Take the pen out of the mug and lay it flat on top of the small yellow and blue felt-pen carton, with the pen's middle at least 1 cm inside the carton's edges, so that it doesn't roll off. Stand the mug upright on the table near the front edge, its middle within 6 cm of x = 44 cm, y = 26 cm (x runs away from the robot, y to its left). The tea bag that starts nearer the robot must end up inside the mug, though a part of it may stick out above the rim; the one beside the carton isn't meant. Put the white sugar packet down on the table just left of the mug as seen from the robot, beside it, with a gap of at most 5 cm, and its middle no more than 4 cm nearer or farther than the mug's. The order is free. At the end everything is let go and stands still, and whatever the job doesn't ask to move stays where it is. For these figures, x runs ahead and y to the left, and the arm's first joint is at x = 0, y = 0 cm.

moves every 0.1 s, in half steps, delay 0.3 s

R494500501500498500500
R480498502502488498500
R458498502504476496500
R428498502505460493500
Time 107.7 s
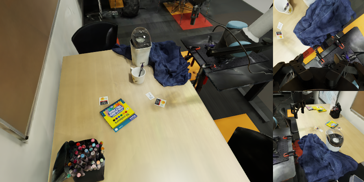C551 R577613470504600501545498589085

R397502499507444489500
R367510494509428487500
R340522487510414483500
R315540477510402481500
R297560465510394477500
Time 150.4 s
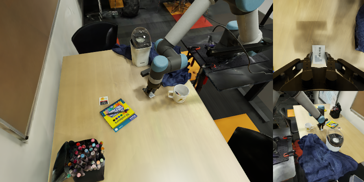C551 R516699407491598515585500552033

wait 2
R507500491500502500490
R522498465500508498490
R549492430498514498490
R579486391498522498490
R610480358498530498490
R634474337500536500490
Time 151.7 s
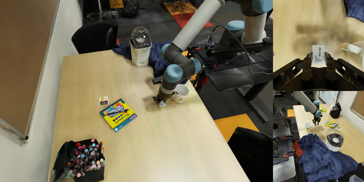C551 R535695383494599516593500536033

R546490461500510500490
R524494479
R511496489
R506498495
hold
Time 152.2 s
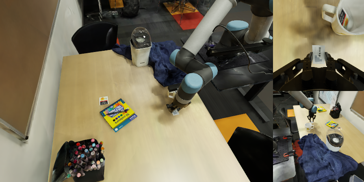C551 R548692371496599517597500526033

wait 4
R509508505
R517514508
R527520511
R534524515
R538526516
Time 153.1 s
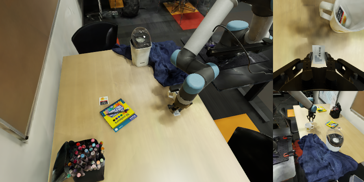C551 R550692370496599516597500525033

R538526516
R540528516
R532522513
R532522515
R534522515
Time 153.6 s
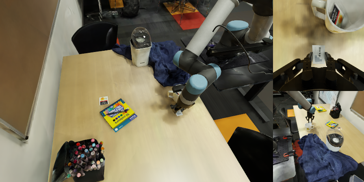C551 R554695372496599517597500525033

R536524516
R538526516
R540528516
R540528516
R540528516
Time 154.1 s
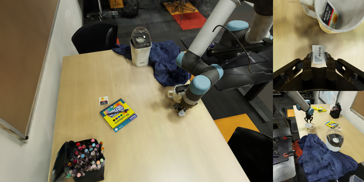C551 R559699374496599517597500525033

R532522515
R523516510
R515512506
R508506503500500500515
R504504504500500500515
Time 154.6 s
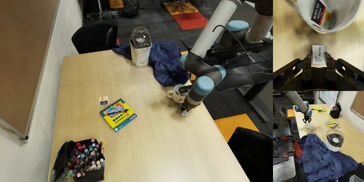C551 R565703376496599517597500525033

R502502502500500500515
R502502502500500500515
R502490500500500500540
R502476498500500500527
R502466496500500500527
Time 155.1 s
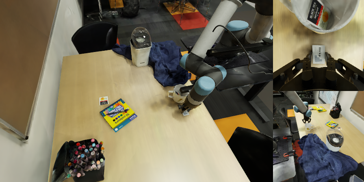C551 R566703377496599516597500525041

R501458494502500500527
R501454492502500500515
R501450490
R501448490
R501448490
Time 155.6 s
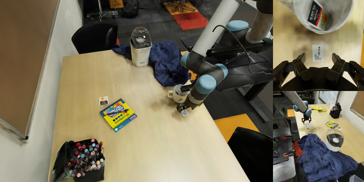C551 R567700377496599517597500525074

R499460492
R497472494
R498484496
R498490498
R498494498
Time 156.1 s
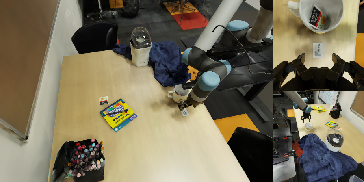C551 R567693375496598517597499525075

hold
hold
hold
hold
R500504502
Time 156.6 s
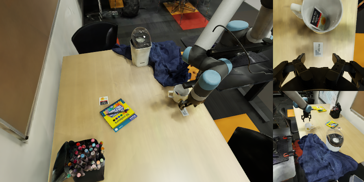C551 R567691375496598517597500525075

R500504502
hold
R500504502
R502504502
R502504502
R502504502
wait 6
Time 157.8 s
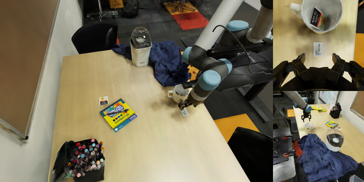C551 R567692375496598517597500525075

hold
hold
hold
hold
hold
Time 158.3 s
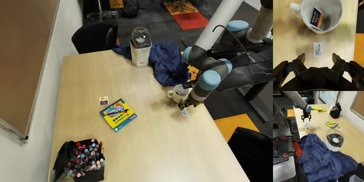C551 R567692375496598517597500525075

done
